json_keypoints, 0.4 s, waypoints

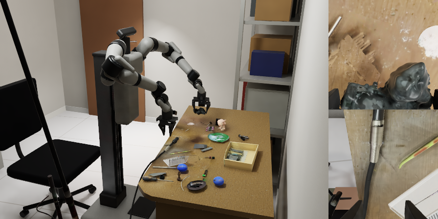R 310 -175 113, 1 0 -100, 100 2 1, 32. L 369 296 83, -2 0 -100, -96 -27 2, 72. Camera 851 -1642 821, -33 88 -34, 93 36 0
{"right": {"points": [309.0, -174.7, 232.9, 283.9, -175.5, 112.6, 336.1, -174.5, 113.1]}, "left": {"points": [371.5, 295.6, 202.8, 325.1, 283.2, 83.6, 413.4, 308.1, 82.0]}}

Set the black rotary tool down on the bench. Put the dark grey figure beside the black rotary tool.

{"right": {"points": [308.9, -180.9, 236.6, 282.7, -182.4, 116.4, 336.3, -181.6, 116.7]}, "left": {"points": [344.1, 183.9, 206.8, 319.0, 176.3, 86.9, 368.4, 189.4, 86.7]}}
